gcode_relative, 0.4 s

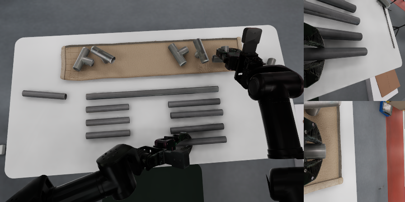R 715 -299 55, 69 0 -72, -1 -100 -1, 32. L 333 -130 26, 20 -74 -64, -97 -6 -23, 26. Camera 318 39 842, 22 -3 -97, -2 -100 3

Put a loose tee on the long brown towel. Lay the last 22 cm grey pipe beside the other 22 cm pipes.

T1 G91 G1 X-0.5 Y0.1 Z-8.6 A0.1 B-0.1 C-0.2 S52.2
T2 G91 G1 X-0.1 Y0.1 Z-5.3 A0.2 B-0.6 C0.0 S39.3
